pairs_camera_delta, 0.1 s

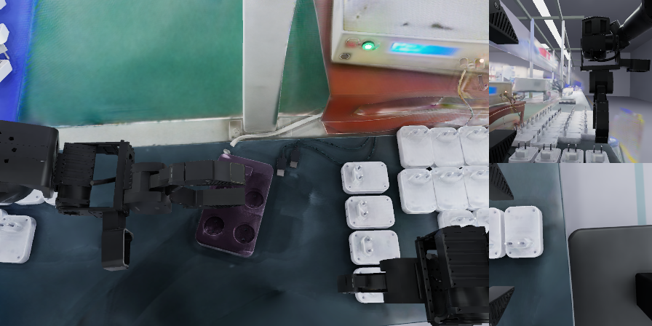R 222 200 653, 0 33 95, -100 1 0, 103. L 13 33 565, 100 -3 2, -1 33 94, 102. Camera 757, 0 -32 -95

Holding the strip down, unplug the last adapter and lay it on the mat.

R: position x=+0 y=-6 z=-14 rotation rx=+0.3 ry=+0.1 rz=-0.1 grip=-1 | L: position x=+1 y=-5 z=-16 rotation rx=+0.2 ry=+0.2 rz=+0.0 grip=-1
